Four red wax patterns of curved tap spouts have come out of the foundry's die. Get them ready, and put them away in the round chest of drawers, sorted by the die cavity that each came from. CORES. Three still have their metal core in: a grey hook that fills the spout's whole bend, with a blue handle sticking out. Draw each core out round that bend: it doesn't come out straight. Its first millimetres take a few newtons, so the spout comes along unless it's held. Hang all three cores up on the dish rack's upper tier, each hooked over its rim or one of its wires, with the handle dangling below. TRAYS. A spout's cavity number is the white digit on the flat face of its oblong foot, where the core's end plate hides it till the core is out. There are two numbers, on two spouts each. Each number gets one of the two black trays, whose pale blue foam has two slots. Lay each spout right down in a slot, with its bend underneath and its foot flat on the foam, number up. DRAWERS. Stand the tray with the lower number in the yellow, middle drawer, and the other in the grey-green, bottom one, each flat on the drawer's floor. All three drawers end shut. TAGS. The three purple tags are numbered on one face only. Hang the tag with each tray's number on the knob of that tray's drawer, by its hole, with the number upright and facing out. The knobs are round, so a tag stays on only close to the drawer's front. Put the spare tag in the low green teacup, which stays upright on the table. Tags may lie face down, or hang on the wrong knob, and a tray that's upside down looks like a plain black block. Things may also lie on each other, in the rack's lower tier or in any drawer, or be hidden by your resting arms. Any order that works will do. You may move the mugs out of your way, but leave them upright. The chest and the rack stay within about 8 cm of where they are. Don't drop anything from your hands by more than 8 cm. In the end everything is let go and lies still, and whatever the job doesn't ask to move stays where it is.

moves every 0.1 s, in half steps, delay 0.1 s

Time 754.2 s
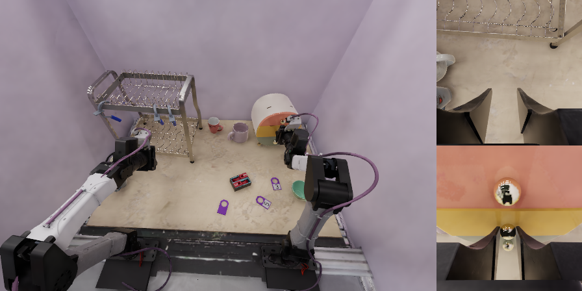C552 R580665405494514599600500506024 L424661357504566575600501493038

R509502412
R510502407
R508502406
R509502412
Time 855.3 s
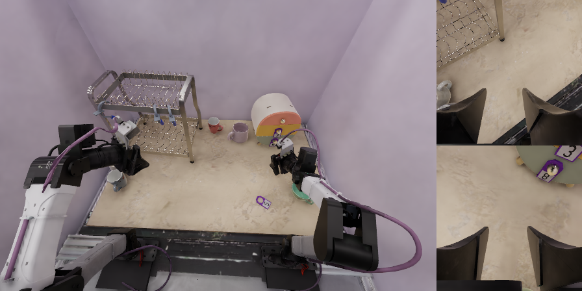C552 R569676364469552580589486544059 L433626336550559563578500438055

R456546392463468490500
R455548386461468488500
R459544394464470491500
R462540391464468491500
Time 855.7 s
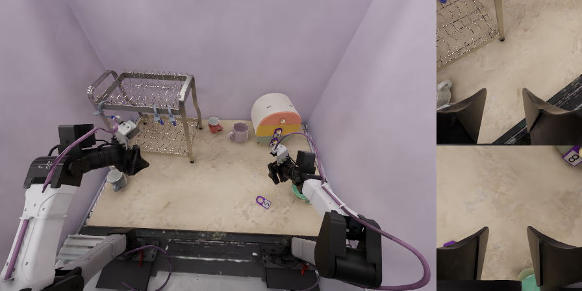C552 R564679353464564568583488555059 L433626336550559563578500438055

R465540386464468488500
R468540396467470490500
R468538396467470490500
R476538399468474489500
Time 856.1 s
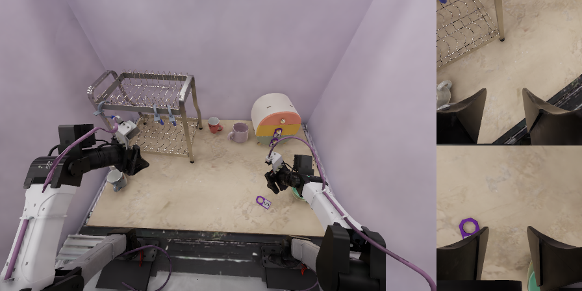C552 R560682341460574554574491567059 L433626336550559563578500438055

R479540402468474489500
R484536415472478491500
R487536420474482491500
R490536427476484492500
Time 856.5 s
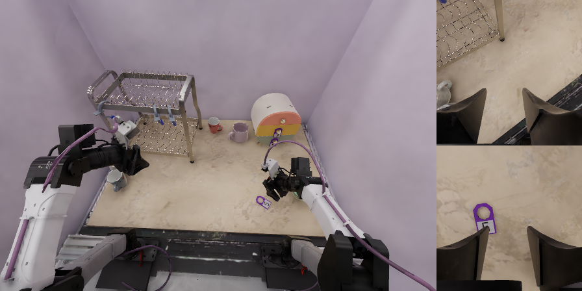C552 R558684333459580544568494573059 L433626336550559563578500438055

R489532432479484494500
R491532436479486494500
R491530438481488496500
R493530440481488496500
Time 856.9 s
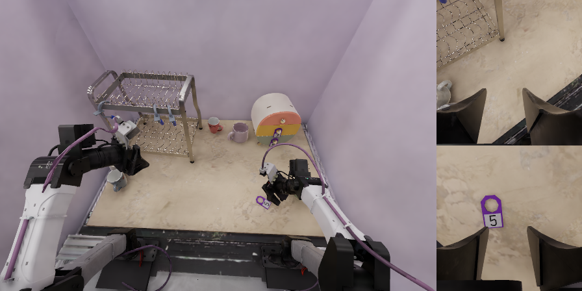C552 R557685329459583538564496577059 L433626336550559563578500438055

R492528441481488496500
R492528441482488494500
R492526447484490495500
R493524452487492498500
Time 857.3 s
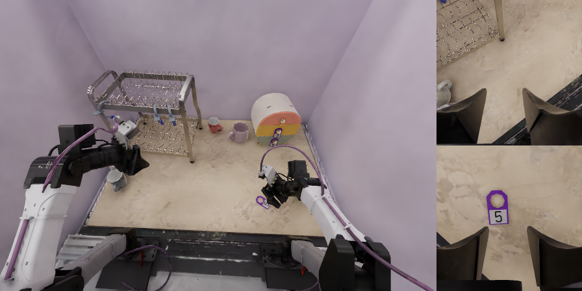C552 R557686326459585534561497579059 L433626336550559563578500438055

R497522458487494498500
R496522462488494499500
R496522462487494500500
R495522464487494500500
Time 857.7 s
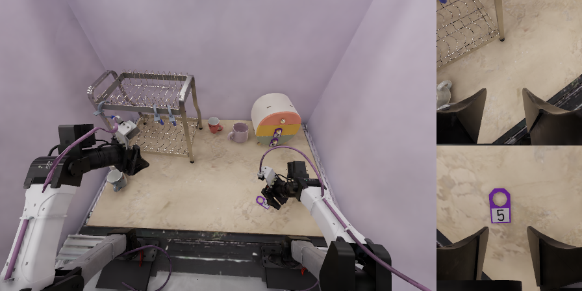C552 R557687325460585533561498580059 L433626336550559563578500438055

R495518466488496499500
R496510479493496500500
R497504490
hold
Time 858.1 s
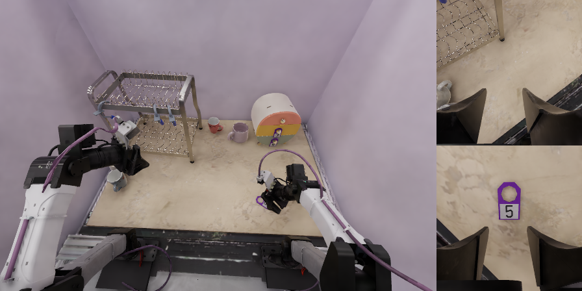C552 R556689321459587528559501581059 L433626336550559563578500438055

hold
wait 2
R497508510502504501500
R494516521504506501500
R491522528504506501500
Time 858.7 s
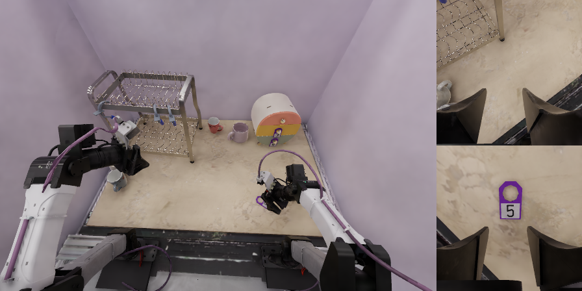C552 R556690320459587527558502581059 L433626336550559563578500438055

R491522536506506499500
R492520537507508500500
R493518532507508500500
R493520530507506500500
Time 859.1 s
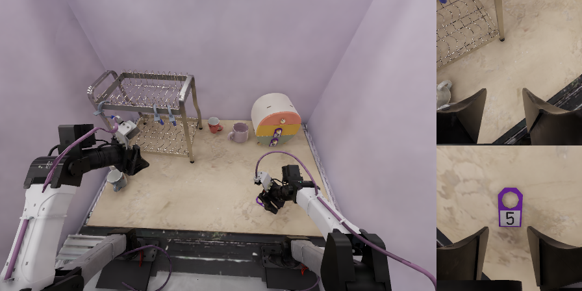C552 R554693322459587527558502581059 L433626336550559563578500438055

R492520527507506500500
R494514525506506499500
R495510524507506500500
R494510525504506501500
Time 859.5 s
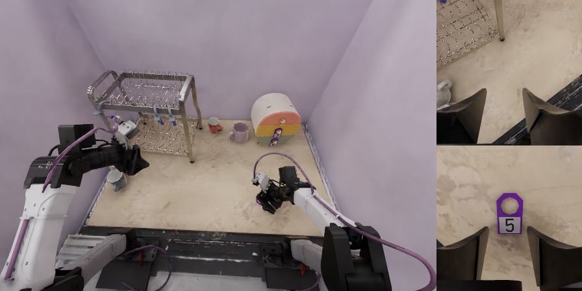C552 R553696323460587528559501581059 L433626336550559563578500438055

R495510524504504501500
R495512514
R497510508500500500500
R496508505
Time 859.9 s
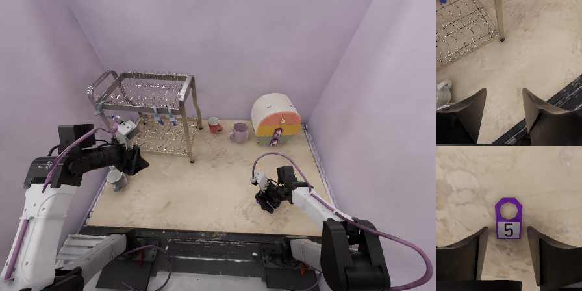C552 R552698324459587528559502581059 L433626336550559563578500438055

R498504509
R498502509
R500502510
R500502510
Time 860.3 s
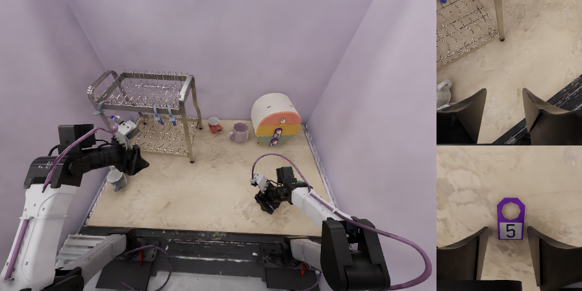C552 R552699323459587527558502581059 L433626336550559563578500438055

R500502510
R500502510
R500500510
R501500508
R501500506
R499500504
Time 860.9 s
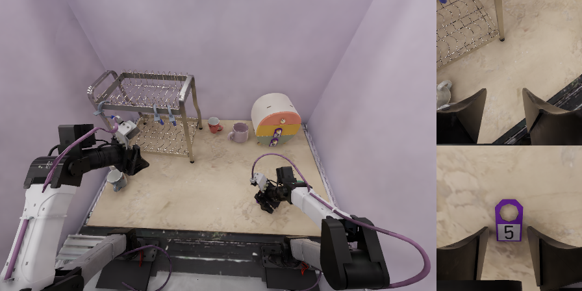C552 R552699324459587528558502581059 L433626336550559563578500438055

hold
hold
hold
hold
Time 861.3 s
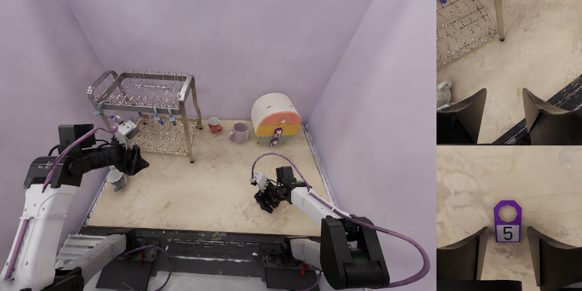C552 R552699324459587528559501581059 L433626336550559563578500438055

R500502500
R500504500
hold
hold
hold
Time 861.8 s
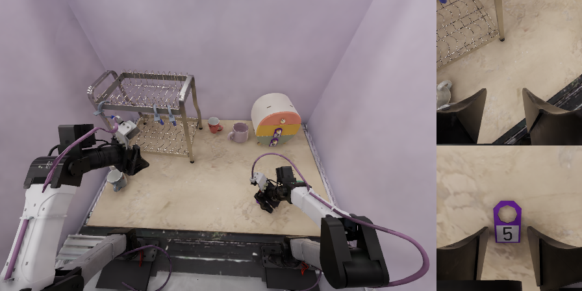C552 R552699325459587528559501581059 L433626336550559563578500438055

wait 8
R500500497
hold
R500500497500500500470
R501500496500500500470
R501500496498500499478
